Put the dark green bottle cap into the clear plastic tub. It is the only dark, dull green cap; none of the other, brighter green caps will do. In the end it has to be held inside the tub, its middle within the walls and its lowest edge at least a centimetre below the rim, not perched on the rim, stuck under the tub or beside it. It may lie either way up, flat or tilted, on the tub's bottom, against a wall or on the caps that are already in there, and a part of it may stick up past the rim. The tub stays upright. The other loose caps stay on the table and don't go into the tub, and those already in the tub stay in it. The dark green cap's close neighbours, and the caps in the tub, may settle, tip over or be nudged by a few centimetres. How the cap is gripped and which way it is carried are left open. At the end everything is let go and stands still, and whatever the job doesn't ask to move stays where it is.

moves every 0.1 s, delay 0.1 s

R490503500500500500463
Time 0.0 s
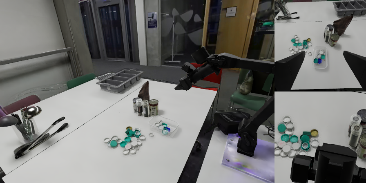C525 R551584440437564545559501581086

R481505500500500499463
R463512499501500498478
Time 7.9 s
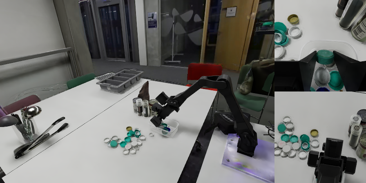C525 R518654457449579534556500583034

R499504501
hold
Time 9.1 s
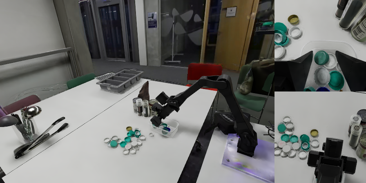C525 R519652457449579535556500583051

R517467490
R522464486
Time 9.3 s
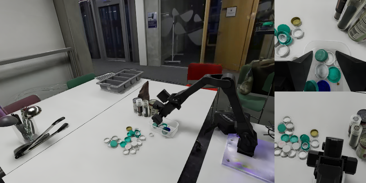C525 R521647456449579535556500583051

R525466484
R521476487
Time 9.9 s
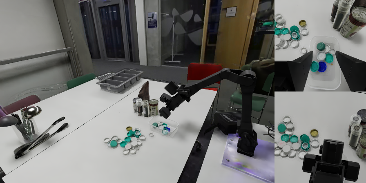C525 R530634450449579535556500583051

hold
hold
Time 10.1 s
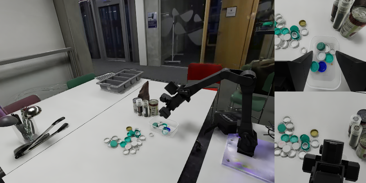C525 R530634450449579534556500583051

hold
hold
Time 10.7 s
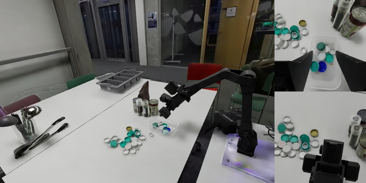C525 R530634450449579534556500583051

hold
hold
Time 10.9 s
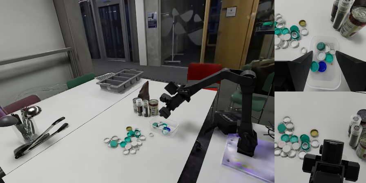C525 R530634450449579534556500583051

hold
hold
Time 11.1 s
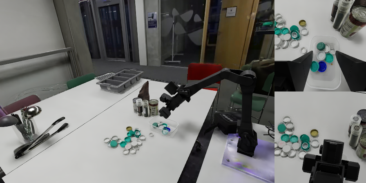C525 R530634450449579534556500583051

done
